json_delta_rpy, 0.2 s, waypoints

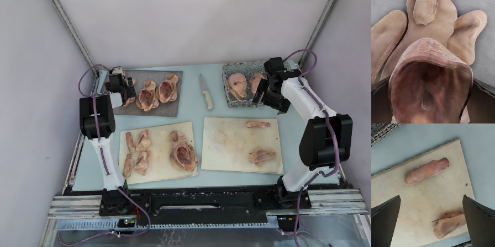R 346 -294 147, 37 -20 -91, -48 -88 0, 83. L 573 381 24, 79 23 -57, 26 -97 -4, 78. Camera -200 16 931, 53 4 -85, -2 -100 -6

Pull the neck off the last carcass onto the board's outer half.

{"right": {"position": {"x": -0.1, "y": 0.1, "z": 0.1}, "rotation": {"roll": 0.2, "pitch": -0.4, "yaw": 0.2}, "grip": 1.00}, "left": {"position": {"x": 13.9, "y": 2.8, "z": 30.5}, "rotation": {"roll": 0.6, "pitch": -5.7, "yaw": 0.3}, "grip": 0.65}}
